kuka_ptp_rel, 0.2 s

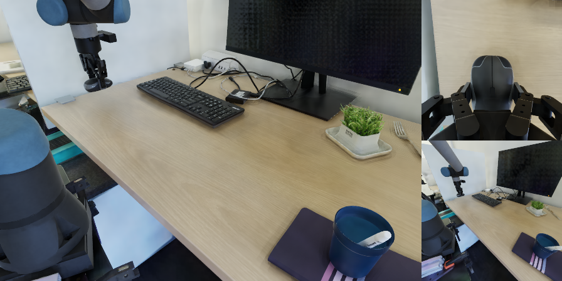R joints -116 -67 105 -128 -90 39, 133 575 69, 0 0 -100, 41 -91 0, 56. Camera 163 -413 407, 31 78 -54, 93 -38 -2

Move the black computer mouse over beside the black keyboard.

PTP_REL {A1 -0.11, A2 -0.04, A3 -0.02, A4 0.02, A5 0.00, A6 -0.11}
GRIP(15.5)
